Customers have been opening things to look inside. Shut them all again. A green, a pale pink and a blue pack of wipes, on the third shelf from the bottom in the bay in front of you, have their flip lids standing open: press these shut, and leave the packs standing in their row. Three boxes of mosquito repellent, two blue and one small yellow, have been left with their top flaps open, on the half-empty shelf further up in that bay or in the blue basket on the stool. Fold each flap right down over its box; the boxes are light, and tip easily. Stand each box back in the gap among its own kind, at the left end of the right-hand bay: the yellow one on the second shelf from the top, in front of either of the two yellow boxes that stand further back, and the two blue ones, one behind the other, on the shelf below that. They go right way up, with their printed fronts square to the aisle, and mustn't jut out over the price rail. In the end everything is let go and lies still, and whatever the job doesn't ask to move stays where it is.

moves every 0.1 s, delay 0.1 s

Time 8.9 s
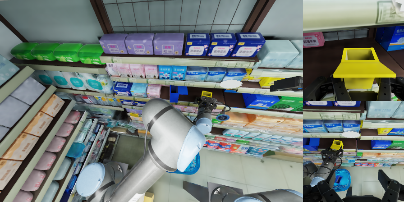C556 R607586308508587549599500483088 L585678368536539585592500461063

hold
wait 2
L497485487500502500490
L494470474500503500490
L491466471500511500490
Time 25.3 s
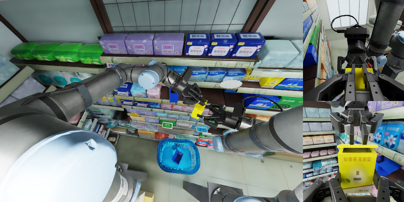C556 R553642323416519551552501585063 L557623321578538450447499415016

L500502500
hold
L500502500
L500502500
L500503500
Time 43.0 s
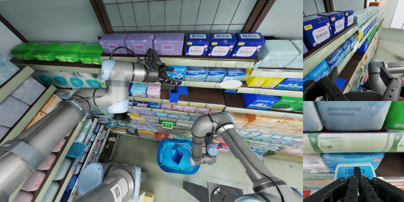C556 R608797347514564575598501481000 L527598345589541522524500403088

R500507506
R501509506
R501514506
R501515504
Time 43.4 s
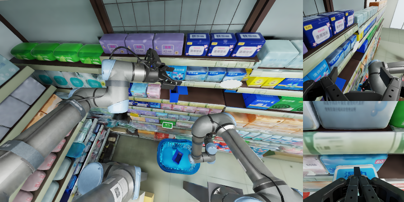C556 R609800350514564575598501481000 L527598345589541522524500403088

R500517501
R500517500
R500511499
R500510499
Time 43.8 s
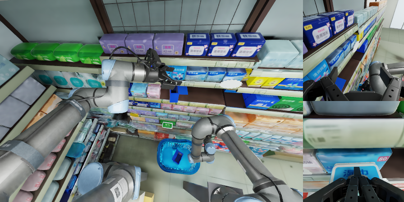C556 R609806350514564575598501481000 L527598345589541522524500403088

R500512500
R500511500
R500511500
R500512500
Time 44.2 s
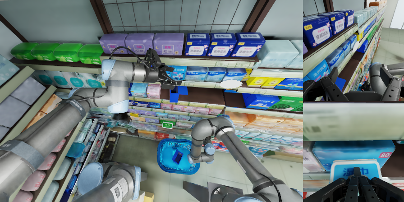C556 R609809350514564575598501481000 L527598345589541522524500403088

R500511500
R500511500
R500512500
R500511500
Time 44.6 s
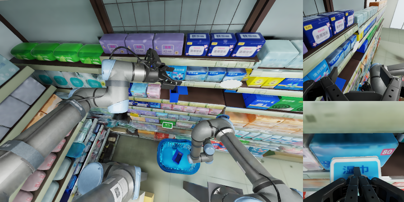C556 R609813350514564575598501481000 L527598345589541522524500403088

R500511499
R500513499
R500511500
R500509501
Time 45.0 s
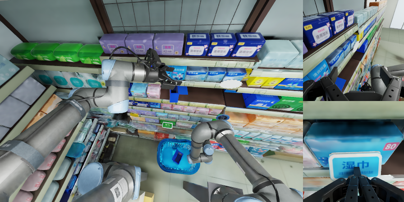C556 R609817350514564575598501481000 L527598345589541522524500403088

R500508502
R500509504
R501508504
R501504506
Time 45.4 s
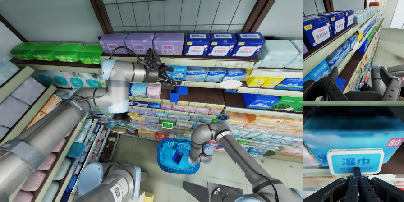C556 R609820351514564575598501481000 L527598345589541522524500403088

R502503507
R502502507
R502501508
R501501508
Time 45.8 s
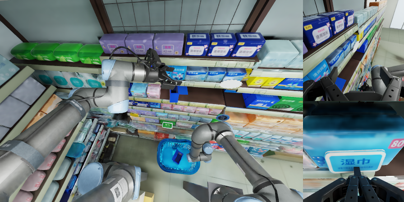C556 R609822353514564575598501481000 L527598345589541522524500403088

R501502508
R501501507
R500500503
R498485490
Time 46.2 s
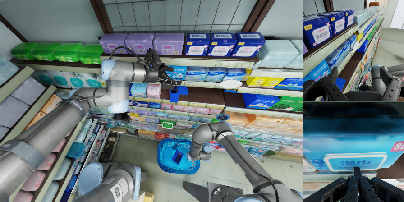C556 R610822355514564575598501481000 L527598345589541522524500403088

R495471479
R495458476
R495457481
R496457484
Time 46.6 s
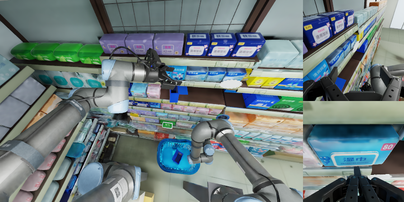C556 R609813348514564575598501481000 L527598345589541522524500403088

R495458483
R497472490
R498487497
R500498502
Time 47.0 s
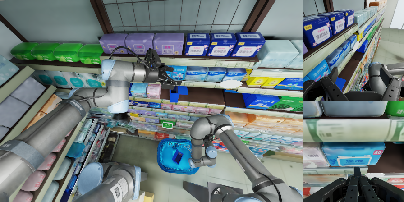C556 R607801343514564575598501481000 L527598345589541522524500403088

R500499502
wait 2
R491500505499500500500
R468502516498501500500
R436504527
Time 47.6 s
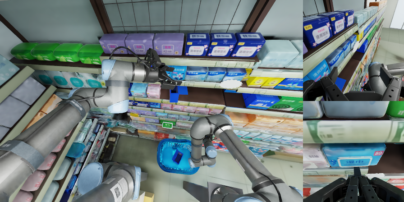C556 R606801344514565575598500481000 L527598345589541522524500403088

R410504533
R398501528
R405498520501499500500
R431496510
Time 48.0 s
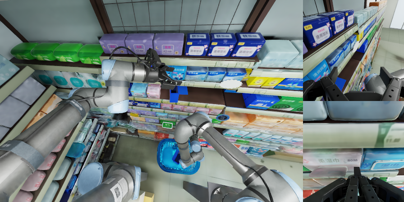C556 R575802354515566574598500480000 L527598345589541522524500403088

R467497504
R491499501
hold
hold
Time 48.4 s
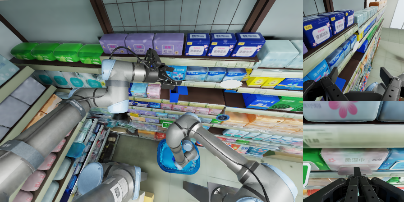C556 R563801356514565575598500481000 L527598345589541522524500403088

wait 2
R502502505
R504505510
R505508512
R504511509
R502514504
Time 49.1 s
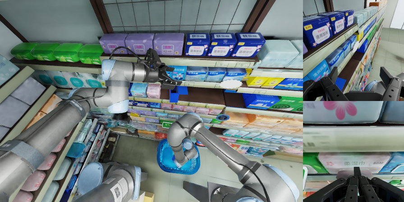C556 R564803359514565575598500481000 L527598345589541522524500403088

R501516502
R500517500
R500517500
R501512499
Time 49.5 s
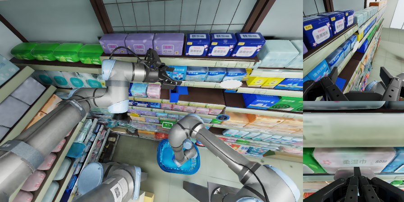C556 R564808360514565575598500481000 L527598345589541522524500403088

R501512499
R501513499
R500511499
R500512498
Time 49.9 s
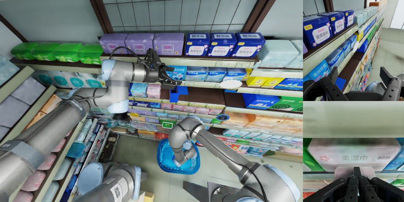C556 R564812360514565575598500481000 L527598345589541522524500403088

R500513499
R500512499
R501511499
R501513499
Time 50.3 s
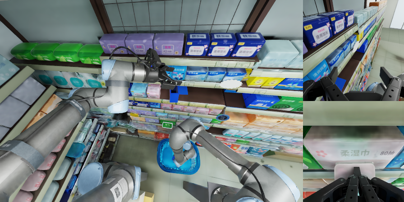C556 R564816360514565575598500481000 L527598345589541522524500403088

R501512499
R501511499
R501511499
R501513501
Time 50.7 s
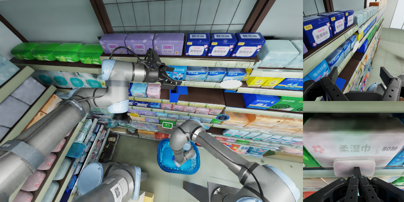C556 R564820360514565575598500481000 L527598345589541522524500403088

R501512503
R501508505
R502506506
R502504506
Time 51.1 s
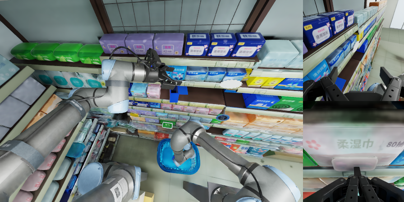C556 R564823362514565575598500481000 L527598345589541522524500403088

R502504506
R501503503
R501502501
R499485488
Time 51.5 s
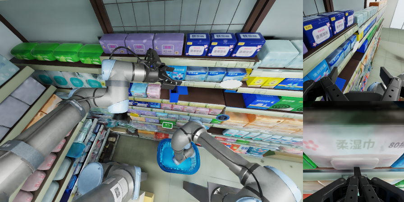C556 R565824364514565575598500481000 L527598345589541522524500403088

R496469478
R495454474
R494452480
R495451482
